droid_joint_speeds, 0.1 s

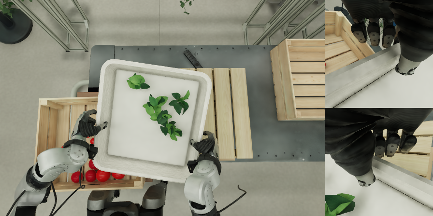R joints -18 -52 -1 -10 17 83 11, 302 -306 421, 39 53 -75, 47 -82 -33, 28, tips -9 72 139, -8 116 143, -14 81 89, -26 80 83, -44 85 83. L joints -60 21 -37 6 -71 85 68, 370 0 427, 30 -68 -68, 76 59 -26, 28, tips -2 76 138, -2 118 140, 6 83 88, 19 85 82, 36 92 81. Camera 306 -191 1027, 17 -1 -99, -2 -100 1

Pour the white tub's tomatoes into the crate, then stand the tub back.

[-0.21, -0.37, 0.55, 1.05, -0.04, -0.64, 0.58, 1.00, 0.000, 0.000, 0.000, 0.000, 0.000, 0.000, 0.000, 0.000, 0.000, 0.000, 0.000, 0.000, 0.000, 0.000, 0.000, -0.43, -0.54, -0.37, 1.02, 0.09, -0.21, -0.38, 1.00, 0.000, 0.000, 0.000, 0.000, 0.000, 0.000, 0.000, 0.000, 0.000, 0.000, 0.000, 0.000, 0.000, 0.000, 0.000]
